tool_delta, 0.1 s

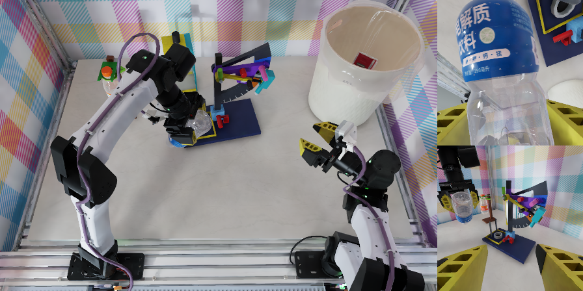R 221 704 436, -73 -4 68, 68 0 73, 54. L -65 723 472, 39 92 -4, 27 -7 96, 63. Camera 948, -1 87 50, 100 1 0

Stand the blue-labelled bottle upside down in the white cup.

R502499500500501499501 L486521438484469502493
